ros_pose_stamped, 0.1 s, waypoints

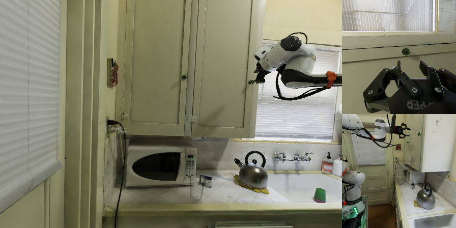R 559 -44 739, 85 -49 -20, -17 12 -98, 55. Camera -164 802 540, 92 -39 -5, -39 -92 6
pose: {position: {x: 0.5588, y: -0.0437, z: 0.7393}, orientation: {x: -0.382, y: 0.675, z: -0.542, w: 0.322}}
gripper: {position: 0.0549}

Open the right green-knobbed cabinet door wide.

pose: {position: {x: 0.5503, y: -0.0549, z: 0.7356}, orientation: {x: -0.385, y: 0.663, z: -0.555, w: 0.323}}
gripper: {position: 0.0551}
